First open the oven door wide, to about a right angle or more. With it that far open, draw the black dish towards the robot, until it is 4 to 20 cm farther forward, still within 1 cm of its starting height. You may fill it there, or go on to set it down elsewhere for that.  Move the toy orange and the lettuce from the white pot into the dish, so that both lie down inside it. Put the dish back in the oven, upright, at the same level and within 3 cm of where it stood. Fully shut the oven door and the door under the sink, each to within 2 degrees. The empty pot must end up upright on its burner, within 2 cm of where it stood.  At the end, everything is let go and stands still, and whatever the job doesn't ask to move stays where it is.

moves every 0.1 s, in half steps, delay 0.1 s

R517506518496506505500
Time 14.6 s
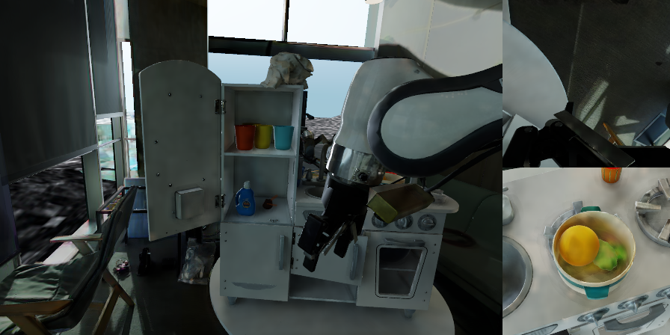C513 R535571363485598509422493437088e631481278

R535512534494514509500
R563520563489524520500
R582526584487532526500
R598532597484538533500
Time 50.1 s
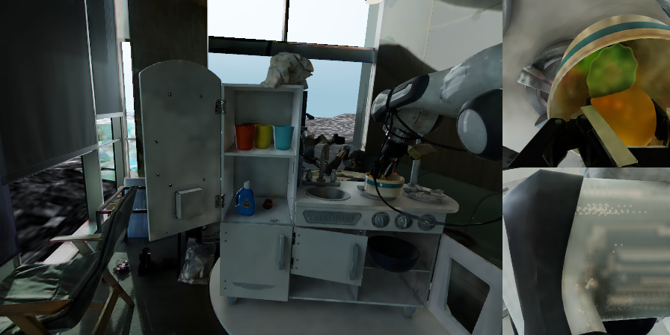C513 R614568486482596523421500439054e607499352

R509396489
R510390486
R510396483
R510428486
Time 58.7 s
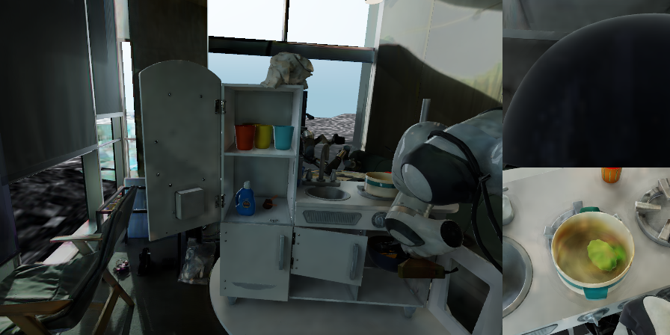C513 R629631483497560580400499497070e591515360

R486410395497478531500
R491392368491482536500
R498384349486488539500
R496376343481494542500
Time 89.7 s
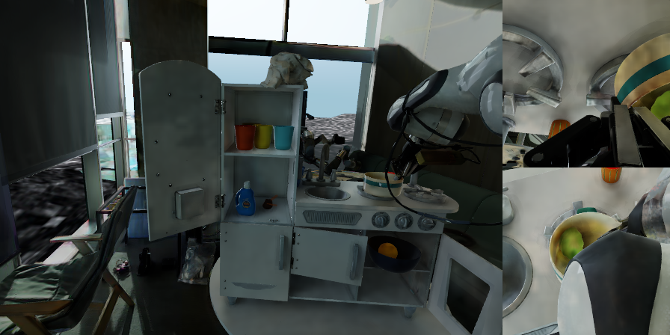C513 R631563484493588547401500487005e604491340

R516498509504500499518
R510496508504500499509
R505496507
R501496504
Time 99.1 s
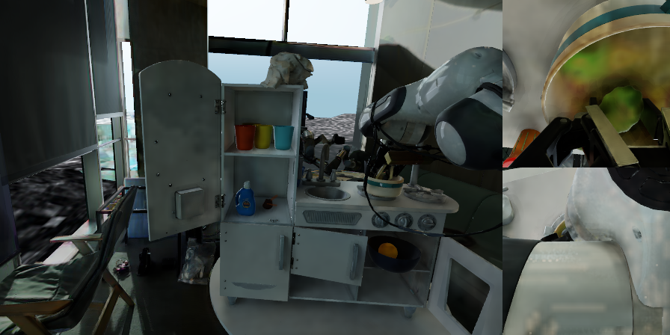C513 R617569491499592539400502493047e595500349

R493508500503496505500
R493508500503496505500
R494508499502496503500
R495508496
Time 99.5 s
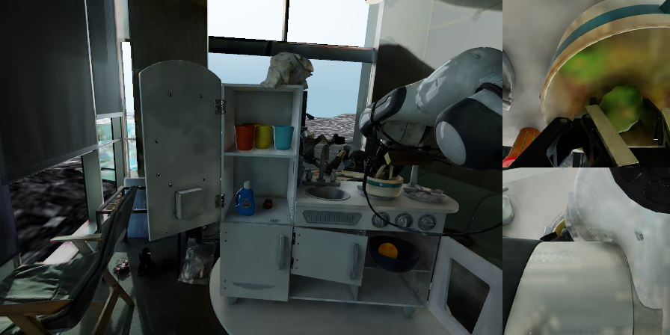C513 R616569492498592540400501493047e595500349

R495508493
R497508492
R496508491
R496508491498498501460
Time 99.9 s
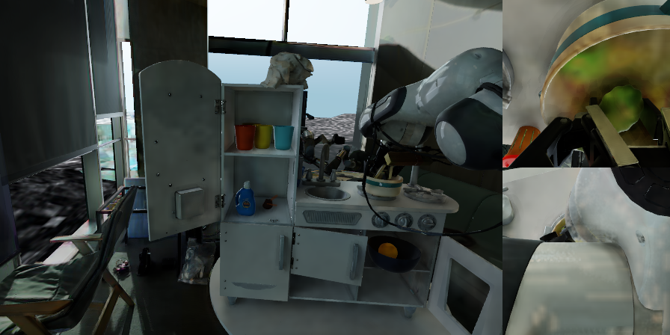C513 R616569492498591541400501493046e595500349

R496508491498498501460
R497508492498498501460
R497506492498498501460
R497506492498498501460
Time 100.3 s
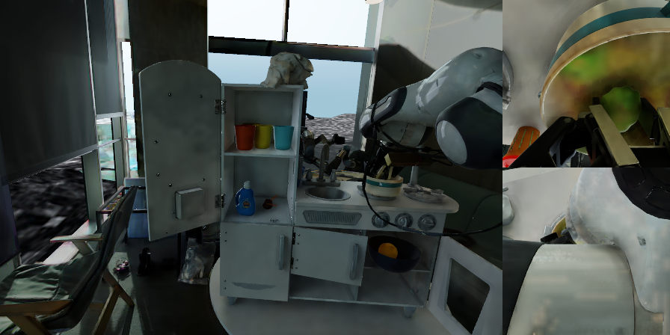C513 R616569492498591541400501492041e595500348

R497506492498498501460
R497506492
R497506492
R497506492
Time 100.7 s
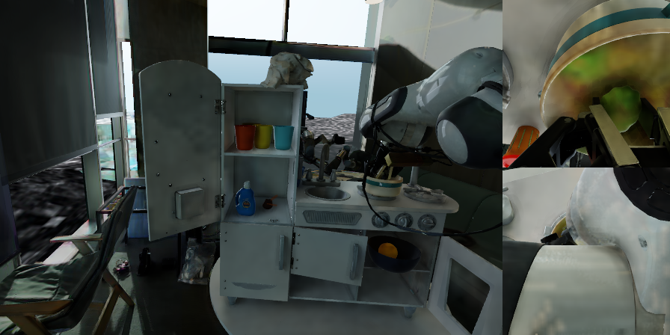C513 R616569492498591541400501492041e596499348

R497506492
R497506492
R497506492
R497506492
R497506492
R497506492
R497506492
R497506492
R497506492
R498490494
R498476494
R499452488
R499430481
R502404474
R505386468
R505390465
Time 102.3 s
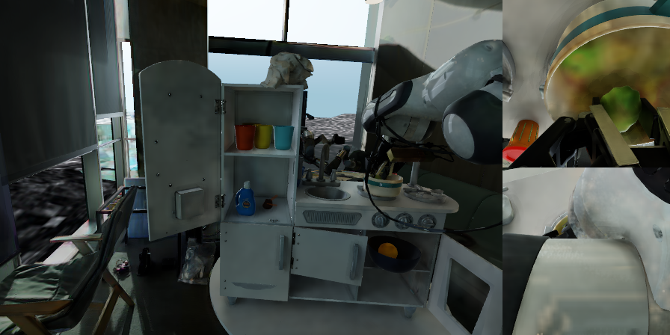C513 R616564491496591541400500490041e597497346

R503400466
R505428475496506498490
R506452484496508498490
R506470491497508495490
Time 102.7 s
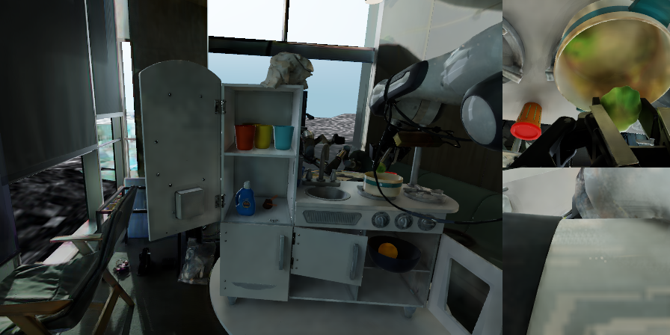C513 R616553487494591541401498488041e599493342

R508476494497508495490
R507478495498508494490
R508478497498508494490
R506478498499506496490
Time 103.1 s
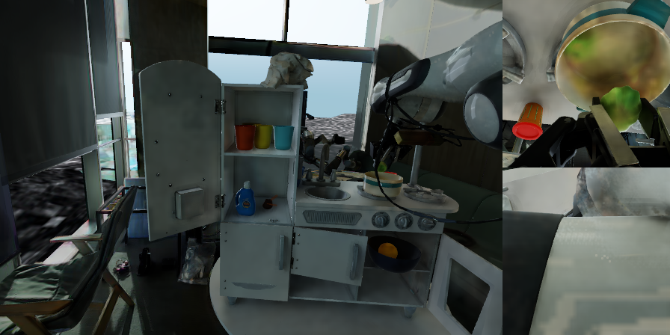C513 R616552486495591541401499489041e600493341

R503484501
R503490501
R503498501
hold
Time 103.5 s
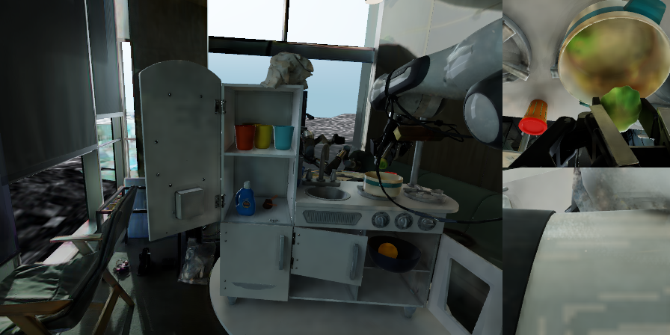C513 R616549486497591541400500491041e599493341

R501504502
R501504502
R501504502
R501504502
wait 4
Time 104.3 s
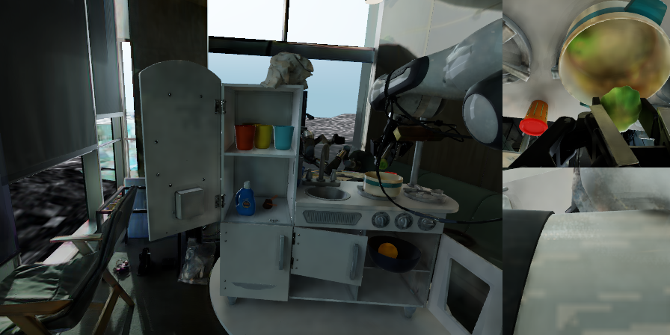C513 R616550486497591540400501492041e599493341

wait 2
R503494486502494506490
R504490473506486513490
R504482449509474523490
R502476426514464534490
R497470407518456544490
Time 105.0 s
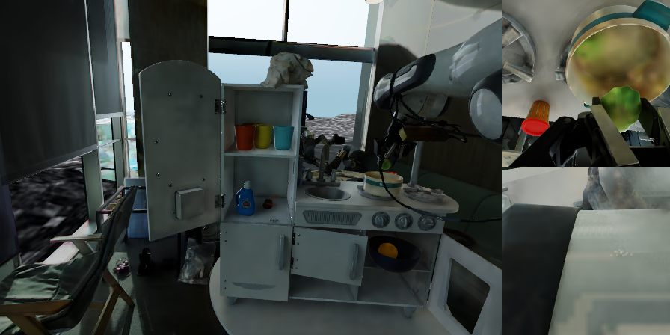C513 R619549484493591541401499487041e602491338

R490466393521450549490
R484474385523448552490
R479480381526448552490
R480508373526450552490
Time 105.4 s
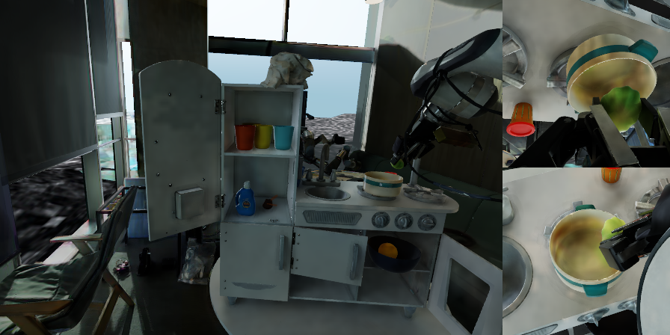C513 R623546472469585543407483468041e615483327

R485530365527450550490
R490566369524460542490
R493590376524470535490
R490612393519482528490
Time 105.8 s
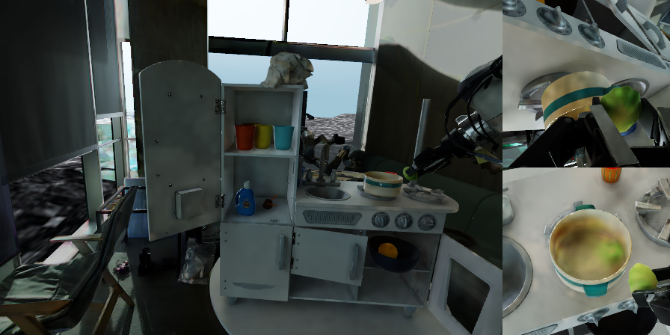C513 R625553455445573541420469448041e629480315

R489624410518492522490e548502457
R487632439511504512490
R488636462505516504490
R488638486497528495490
